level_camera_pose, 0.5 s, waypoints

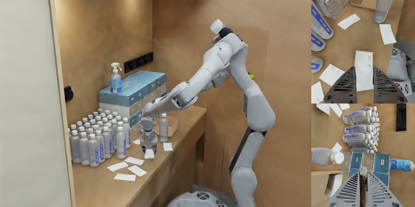R 36 728 2005, -90 43 8, -43 -90 4, 18. L -36 935 1698, 3 88 47, 100 0 -6, 52. Camera 991, 0 34 94, 100 0 0
R509682751410543508457410504018 L491734674503588547600500494052

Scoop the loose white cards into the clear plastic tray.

R500682766410543508457410505017 L491734674503588547600500495048
